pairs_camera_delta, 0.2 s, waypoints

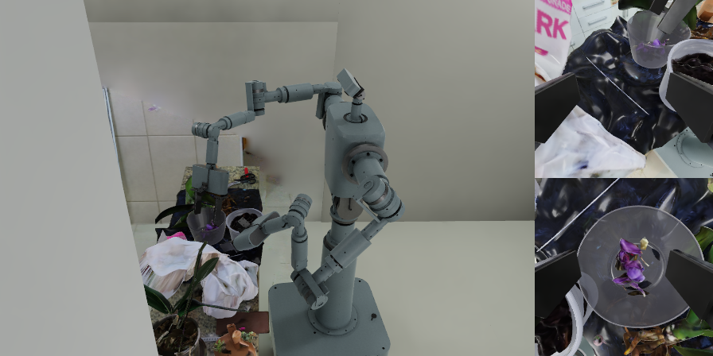R -223 133 1755, -10 97 20, -80 -20 56, 88. L -114 207 1598, -63 28 72, 56 -47 68, 88. Camera 1219, 0 -83 -56

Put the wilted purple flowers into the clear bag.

R: position x=+0 y=-12 z=-8 rotation rx=-0.1 ry=+0.0 rz=+0.1 | L: position x=+0 y=+0 z=+0 grip=-1
